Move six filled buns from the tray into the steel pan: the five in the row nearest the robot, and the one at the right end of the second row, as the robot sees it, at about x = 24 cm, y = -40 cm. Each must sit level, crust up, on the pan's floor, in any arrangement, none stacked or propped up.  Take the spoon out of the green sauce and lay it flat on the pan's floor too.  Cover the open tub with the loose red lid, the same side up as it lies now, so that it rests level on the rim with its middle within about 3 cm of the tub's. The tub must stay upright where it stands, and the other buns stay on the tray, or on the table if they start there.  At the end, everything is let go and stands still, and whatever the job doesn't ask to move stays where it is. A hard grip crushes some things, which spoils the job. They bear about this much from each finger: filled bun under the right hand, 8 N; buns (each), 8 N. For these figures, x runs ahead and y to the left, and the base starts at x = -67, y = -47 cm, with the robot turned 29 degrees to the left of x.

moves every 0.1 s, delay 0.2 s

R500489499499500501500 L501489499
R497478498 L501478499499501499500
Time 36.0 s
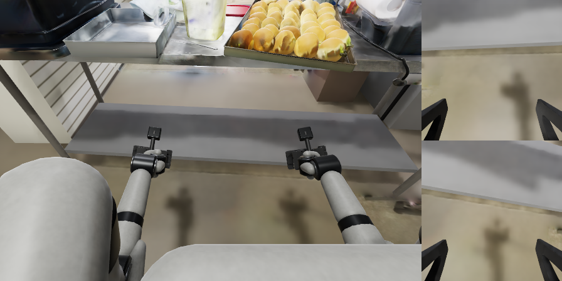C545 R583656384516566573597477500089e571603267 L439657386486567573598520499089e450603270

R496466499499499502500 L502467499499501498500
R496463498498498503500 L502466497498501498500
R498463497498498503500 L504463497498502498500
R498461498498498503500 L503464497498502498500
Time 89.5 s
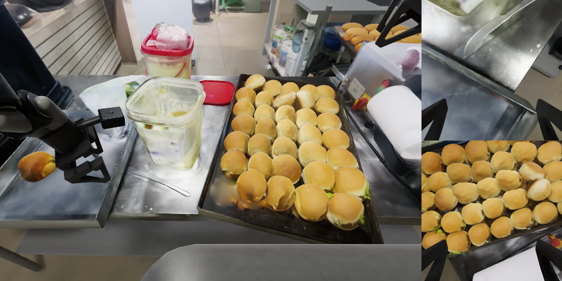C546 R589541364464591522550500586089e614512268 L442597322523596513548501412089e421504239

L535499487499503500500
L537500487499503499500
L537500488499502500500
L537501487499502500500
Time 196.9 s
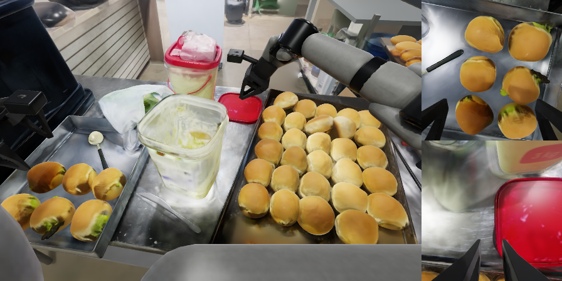C546 R525599391455588513527499596021e581546303 L411584319534594501504499400088e419506238

R492528508
R494528506
R495530503
R496524501
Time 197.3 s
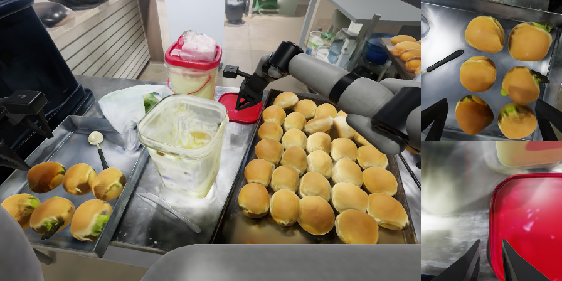C546 R524612394456589512525500597021e574551305 L411584319534594501504499400088e419506238

R497517500
R498509501
R498507502
R499507502
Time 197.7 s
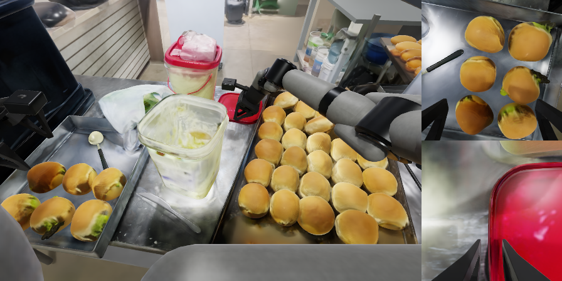C546 R523622394456589511525500597021e571555305 L411584319534594501504499400088e419506238

R499508501
R500506500499500501478
R500506498499500501478
R501505497498500500490
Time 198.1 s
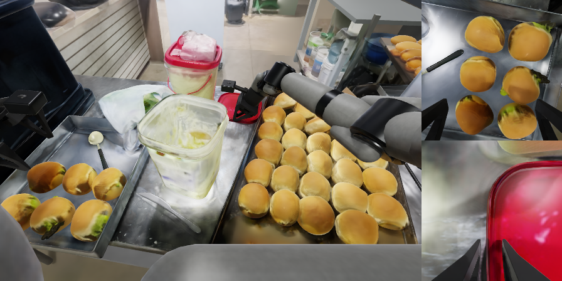C546 R522624395455588512524499597015e569556305 L411584319534594501504499400088e419506238

R500505496
R502505497
R502505497
R501496496
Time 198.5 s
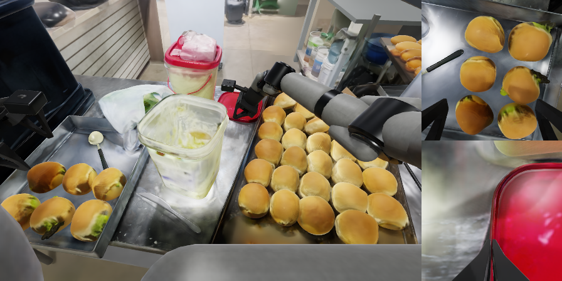C546 R522624396455588513524498597002e569556306 L411584319534594501504499400088e419506238

R500487495
R499479494
R499472497
R498465500
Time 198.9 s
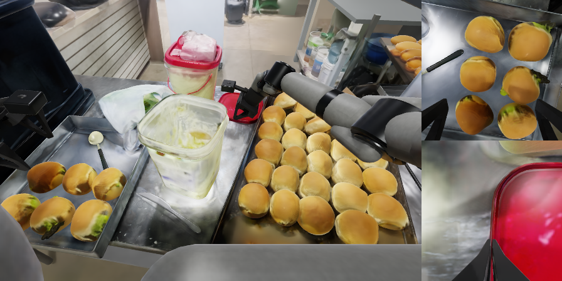C546 R523623394455589511525501597002e570555305 L411584319534594501504499400088e419506238

R497462499
R502461494
R506461490
R511461488
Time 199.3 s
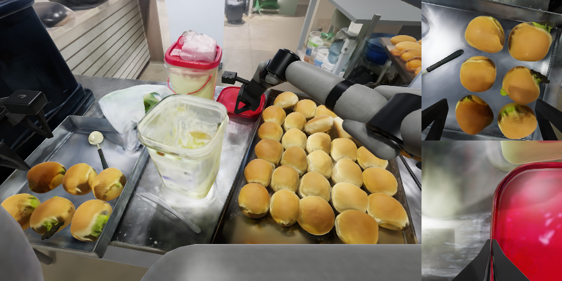C546 R522614392455589511525501597002e575552304 L411584319534594501504499400088e419506238

R512461487
R510462485
R510462484501498500498
R510463483501496500498
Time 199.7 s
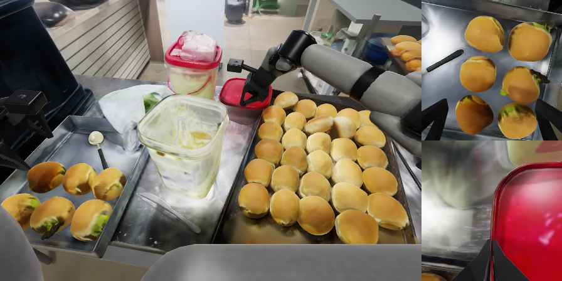C546 R526601387455589511525501597002e584547301 L411584319534594501504499400088e419506238

R511464482501496500498
R511465481501496500498
R511465480501495500498
R511465480500495500498
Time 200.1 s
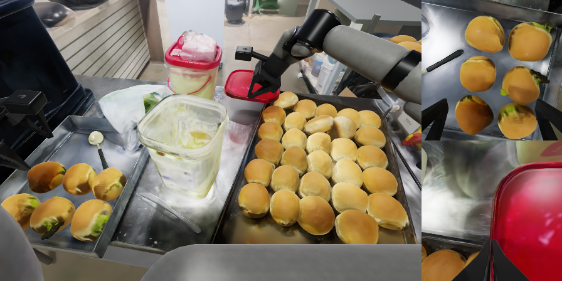C546 R530590380454588510521500598002e593541297 L411584319534594501504499400088e419506238

R511464480501495500498
R510464480501495500498
R510464480501495500498
R510462481502495500498e515484485
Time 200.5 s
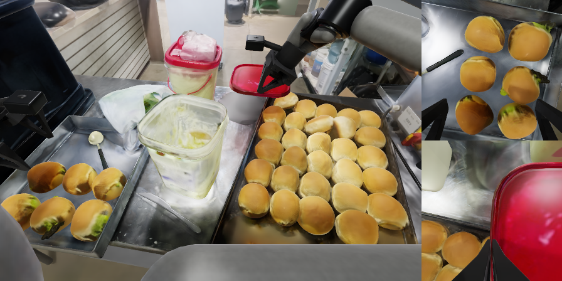C546 R535580371454589506515501599002e600535292 L411584319534594501504499400088e419506238

R509461480502494501498e514483484
R509464479501494501498
R511467479501494500498
R505475487502496500498
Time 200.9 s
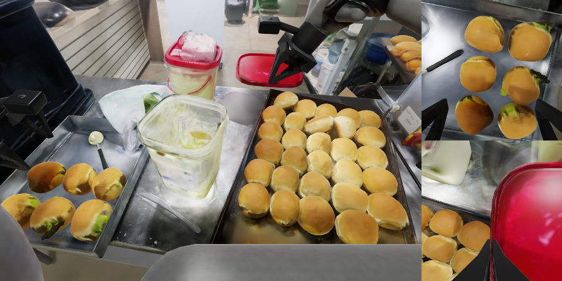C546 R539569363453588503508501600002e605530286 L411584319534594501504499400088e419506238

R500483496502498500498
R497492498
R495493498
R495493498
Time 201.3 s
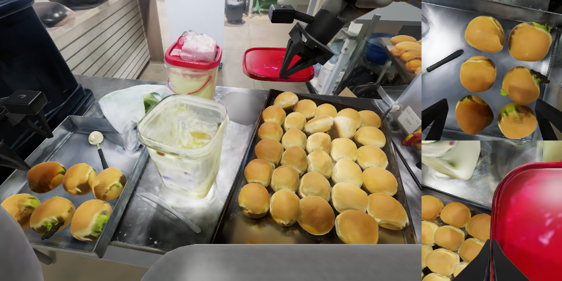C546 R542563360454589502505500600002e608526282 L411584319534594501504499400088e419506238

R496493498
R498494498
R498495499
R498497499
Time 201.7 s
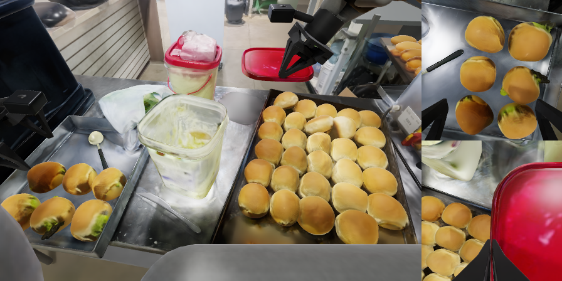C546 R542562359454589502505501600002e608526282 L411584319534594501504499400088e419506238

R499497500
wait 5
R492500492501493500498
R485501485501485500498
R481502479501480500498
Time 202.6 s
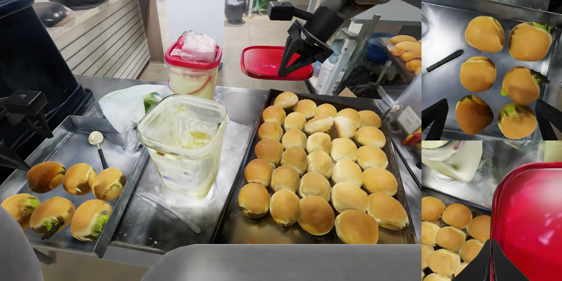C546 R541561359453588501503500600002e608525282 L411584319534594501504499400088e419506238

R482504480500481499498
R481504480500481499498
R479506479499480499498e493495505
R480505480499480499498e492493505
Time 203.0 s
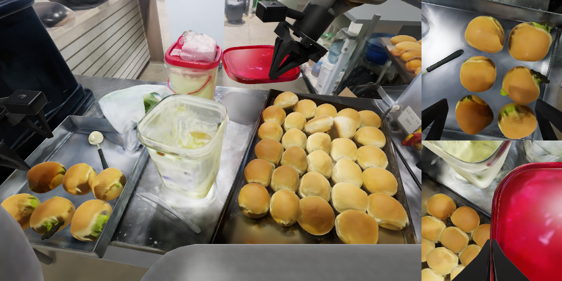C546 R533560351454588491478498597002e607525283 L411584319534594501504499400088e419506238

R480502481500480499498
R481499483501481500498
R480501481500480500498
R481503481500480500498e488493508
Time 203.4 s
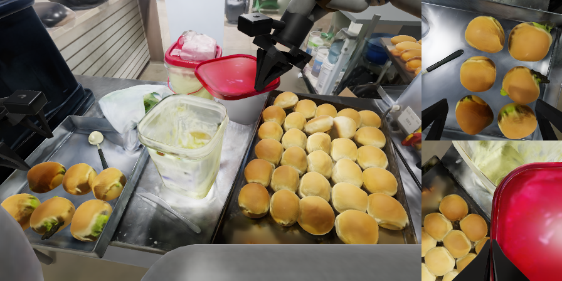C546 R524561343459588477451499587002e604524285 L411584319534594501504499400088e419506238

R480504481500480500498e486489508
R481502482500482499498
R479499482500481500498
R480501481500480500498
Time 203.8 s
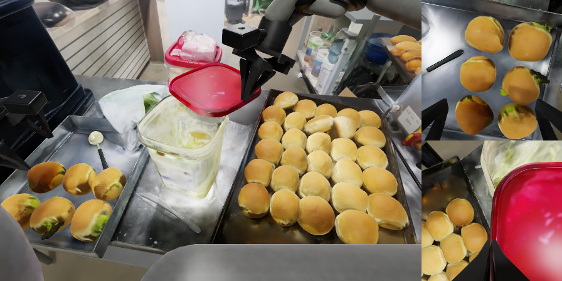C546 R517562335467589467428500570002e600523289 L411584319534594501504499400088e419506238

R481503482500480500498e481491510
R489504490500489499498e486484503
R492509494500493499498
R491510497501494501498
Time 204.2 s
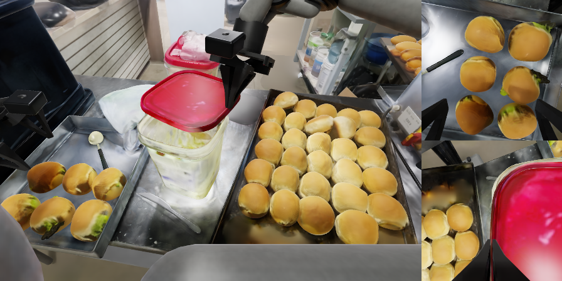C546 R507562330478589459413500549002e592522295 L409583323534594500504499400088e417505241

R492515495500493501498e490494503
R495514496499495500498e492488500
R499510500
R497504503
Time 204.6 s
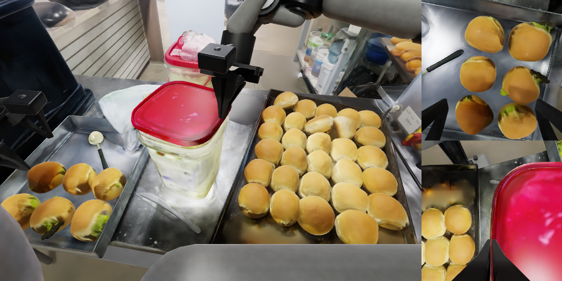C546 R507567324483589457408501539002e591521294 L411584319534594501504499400088e419506238

R499508501
R499508501e496488497
R501508503e494485496
R502504506
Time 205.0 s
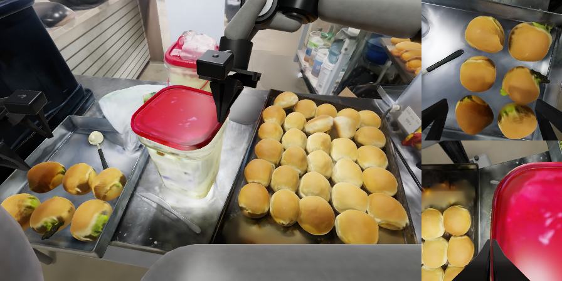C546 R506568324483589457408500538002e589519294 L411584319534594501504499400088e419506238

R502504507
R502506505
R501505503500501501514e497494499
R501504502500501501514e497493498
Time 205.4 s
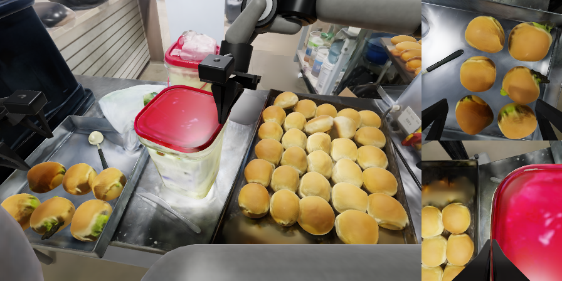C546 R504569329482589458408500539002e586515296 L409583323534594500504499400088e417505241

R501502502500501500512
R500501502
R500502501
R500502501
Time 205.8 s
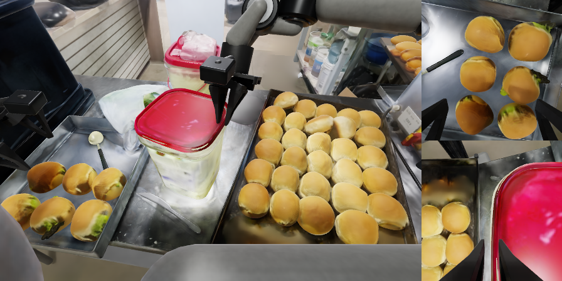C546 R505570329482589458408500539014e585513295 L409583323534594500504499400088e417505241

R500502501
hold
hold
hold
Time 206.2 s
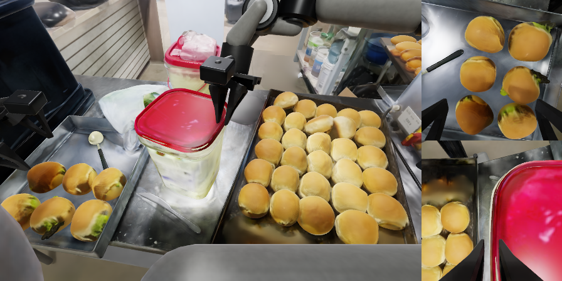C546 R505570329482589458408500539014e585513295 L409583323534594500504499400088e417505241

hold
R500489500
R501479500
R509473499500500500510
R517471500501500499510e505478485
R526476500501500499518e509478481
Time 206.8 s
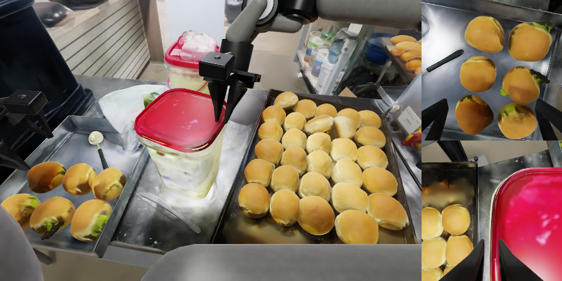C546 R504567329481588457408500539016e585512294 L409583322534594500504499400088e417505241

R529480499501500499513
R521489500500501499508
R519491498500501499514
R517490496500499499513e503487488
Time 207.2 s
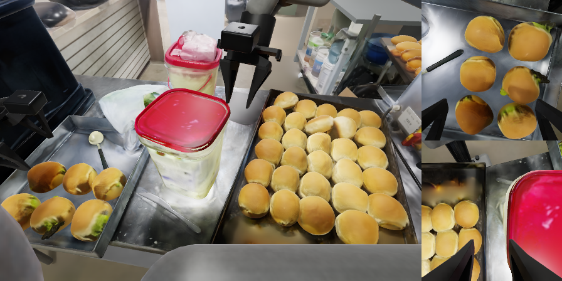C546 R515559326480589458408498540035e590506286 L411584319534594501504499400088e419506238

R518488497500499499508e502485486
R513491500
R511492500500501499512
R511494498500500499512
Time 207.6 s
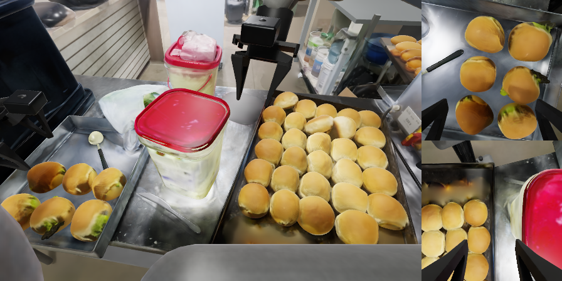C546 R518555328481589458408499539048e590502285 L409583323534594500504499400088e417505241

R510494498500500499507
R509494498e497489492
R509494498e495488492
R509492500
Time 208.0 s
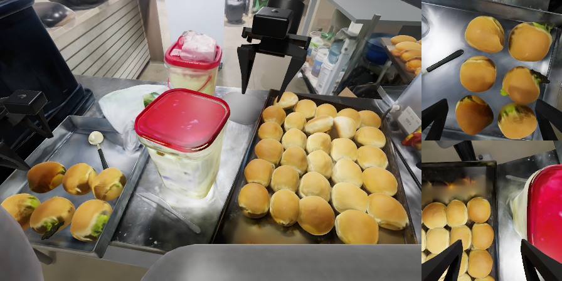C546 R521554328480589458408499540059e591501283 L409583323534594500504499400088e417505241

R506492500
R504494499
R503497499
R502497499
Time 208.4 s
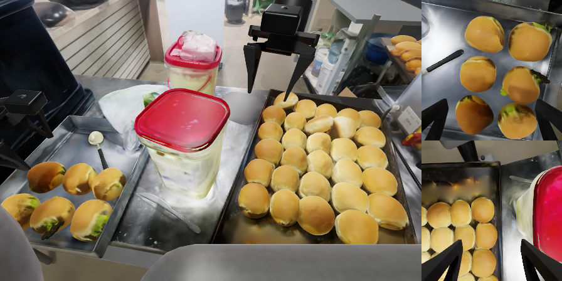C546 R524553327481589458408499540059e590499281 L409583323534594500504499400088e417505241

R502497499
R502497499
R502497499
R501498499
R500498499
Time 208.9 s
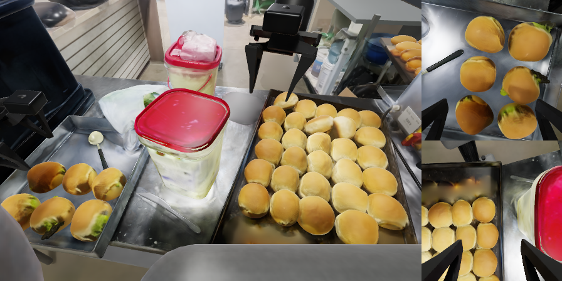C546 R524553327481589458408500540059e590499280 L409583323534594500504499400088e417505241

hold
hold
hold
hold
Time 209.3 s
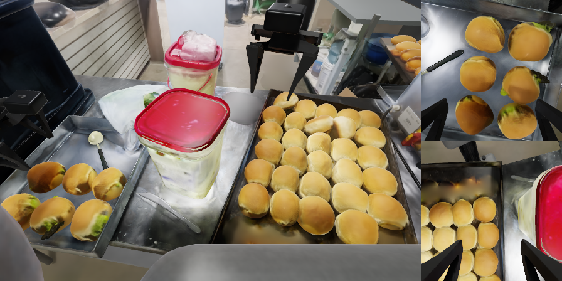C546 R525552327481589458408500540059e590499280 L409583323534594500504499400088e417505241

hold
hold
hold
hold
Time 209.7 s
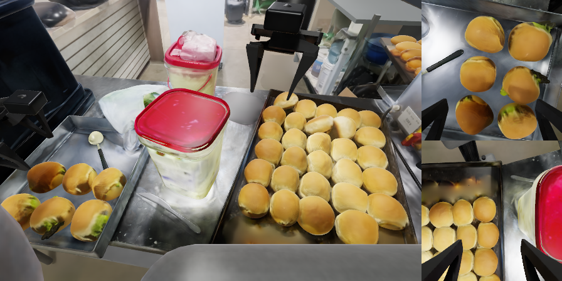C546 R525552327481589458408500540059e590498280 L409583323534594500504499400088e417505241

hold
hold
hold
hold
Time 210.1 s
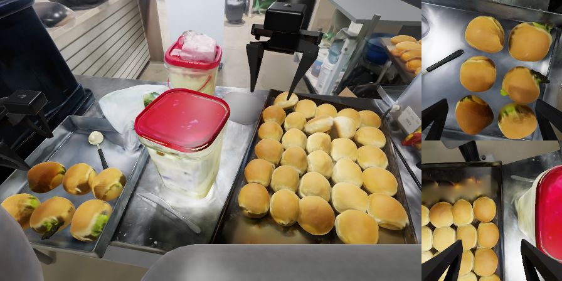C546 R525552327481589458408500540059e590498280 L409583323534594500504499400088e417505241

done
